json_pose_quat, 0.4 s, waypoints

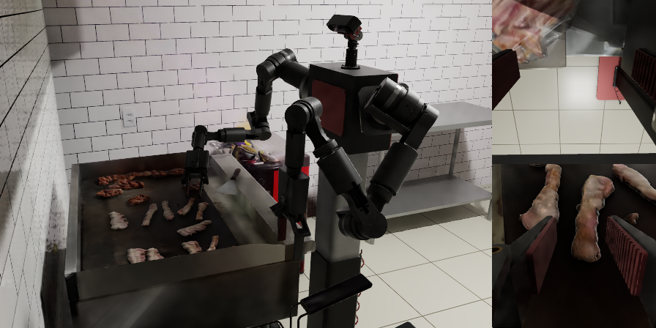R 468 -213 28, 32 82 -47, 93 -36 -1, 42. L 376 464 135, 2 -1 -100, 1 -100 1, 86. Camera 845 1408 756, -32 -88 -34, -94 35 0
{"right": {"position": [0.468, -0.213, 0.028], "rotation": [0.293, -0.709, -0.482, -0.423], "gripper": 0.042}, "left": {"position": [0.376, 0.464, 0.135], "rotation": [0.004, 1.000, 0.004, 0.009], "gripper": 0.086}}

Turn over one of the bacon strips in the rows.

{"right": {"position": [0.468, -0.213, 0.015], "rotation": [0.294, -0.710, -0.480, -0.422]}, "left": {"position": [0.375, 0.463, 0.134], "rotation": [0.005, 1.000, 0.004, 0.009]}}
